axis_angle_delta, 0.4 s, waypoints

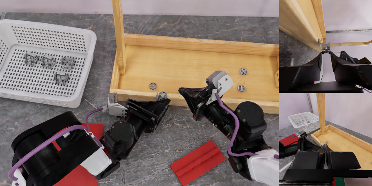R 353 -109 160, 74 68 -1, 68 -74 0, 0. L 348 -60 80, 88 -48 -8, 6 -6 100, 31. Camera -23 -3 841, 47 2 -88, 3 -100 0

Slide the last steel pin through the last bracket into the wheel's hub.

right position: 0.0 0.0 0.0; rotation: -0.70 0.66 0.28 0.1; gripper: 0.0
left position: 0.6 0.1 1.7; rotation: -0.59 -0.69 0.42 3.4; gripper: 0.0
